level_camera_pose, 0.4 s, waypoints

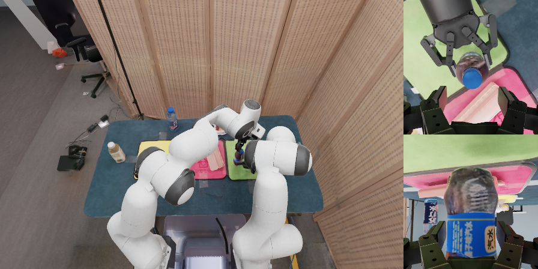R 204 1108 598, -91 34 23, -24 0 -97, 57. L 200 971 601, 0 100 0, -56 0 -83, 59. Camera 1214, -2 82 57, 100 2 0
R551777399409534523476500403057 L550743400500600500444500417059

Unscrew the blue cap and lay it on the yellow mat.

R551777399409534523475500403018 L551755399500600500444500417060
